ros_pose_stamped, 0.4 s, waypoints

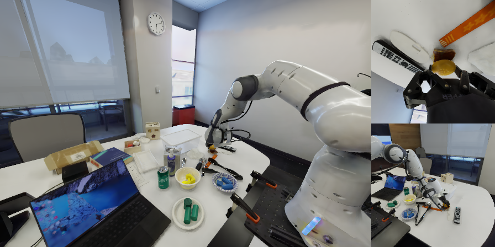R 624 -361 42, 33 -26 -91, 46 88 -9, 73. Camera 87 492 612, 67 -65 -34, -69 -73 3
pose: {position: {x: 0.6242, y: -0.3612, z: 0.0421}, orientation: {x: 0.223, y: 0.950, z: -0.092, w: 0.197}}
gripper: {position: 0.0727}

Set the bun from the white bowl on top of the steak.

pose: {position: {x: 0.6203, y: -0.3655, z: 0.0384}, orientation: {x: 0.221, y: 0.952, z: -0.091, w: 0.190}}
gripper: {position: 0.0322}
